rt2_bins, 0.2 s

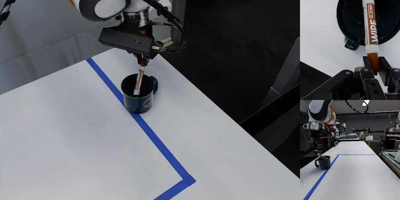R 690 29 153, 15 8 -98, -55 83 -2, 18. Camera 367 -493 674, 36 54 -76, 83 -56 0

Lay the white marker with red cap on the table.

0 111 101 130 101 154 137 254
